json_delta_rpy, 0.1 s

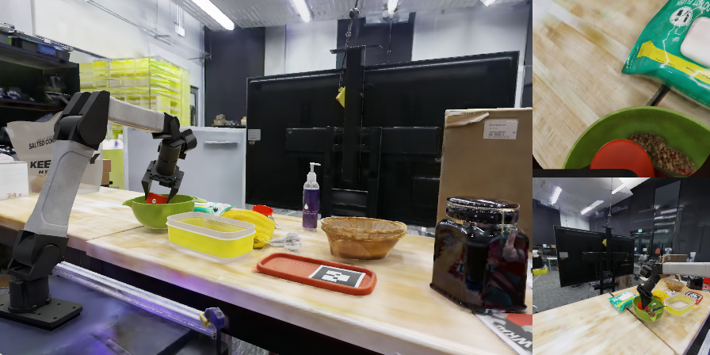R 407 6 81, 34 47 -82, 47 -84 -28, 58. Camera -431 -624 264, 95 30 -10, 31 -95 3

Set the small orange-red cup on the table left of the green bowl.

{"arm": {"position": {"x": 0.7, "y": 4.3, "z": 12.9}, "rotation": {"roll": -0.1, "pitch": -0.7, "yaw": 0.0}, "grip": 0.23}}
